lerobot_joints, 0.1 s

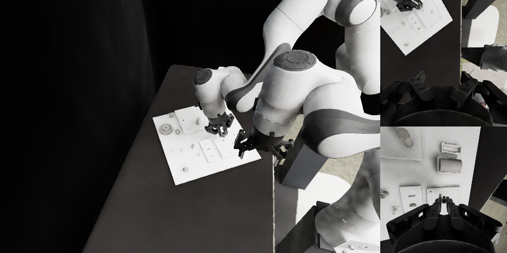R joints 20 25 7 -118 -3 124 38, 457 -17 70, -28 -13 -95, -76 -57 30, 11. L joints 0 -41 1 -154 0 113 45, 329 251 306, 0 -1 -100, -100 -1 0, 85. Camera 407 676 890, 18 -63 -75, -96 -27 0
{"right_j1.pos": 19.6, "right_j2.pos": 24.7, "right_j3.pos": 7.4, "right_j4.pos": -117.7, "right_j5.pos": -3.4, "right_j6.pos": 124.3, "right_j7.pos": 37.8, "right_grip.pos": 13, "left_j1.pos": 0.1, "left_j2.pos": -41.2, "left_j3.pos": 0.5, "left_j4.pos": -153.6, "left_j5.pos": -0.3, "left_j6.pos": 112.6, "left_j7.pos": 44.9, "left_grip.pos": 100}

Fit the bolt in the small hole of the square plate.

{"right_j1.pos": 20.2, "right_j2.pos": 24.6, "right_j3.pos": 7.1, "right_j4.pos": -118.9, "right_j5.pos": -3.9, "right_j6.pos": 126.8, "right_j7.pos": 39.7, "right_grip.pos": 0, "left_j1.pos": 0.1, "left_j2.pos": -41.2, "left_j3.pos": 0.5, "left_j4.pos": -153.6, "left_j5.pos": -0.3, "left_j6.pos": 112.6, "left_j7.pos": 44.9, "left_grip.pos": 100}
